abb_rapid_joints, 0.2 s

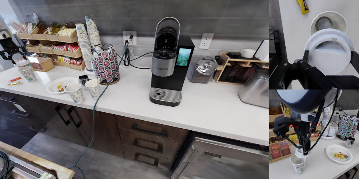R joints 62 38 -27 -82 17 116 123, 536 478 179, 0 0 -100, 100 -1 0, 75. Camera 57 -590 495, 75 26 -61, 31 -95 -3
MoveAbsJ [62.1,37.9,-26.7,-81.9,16.8,116.2,122.8], vmax, fine, tool0;
g_MoveTo 75.1;

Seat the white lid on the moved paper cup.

MoveAbsJ [61.8,39.7,-26.4,-79.6,17.2,115.7,123.2], vmax, fine, tool0;
g_MoveTo 75.7;
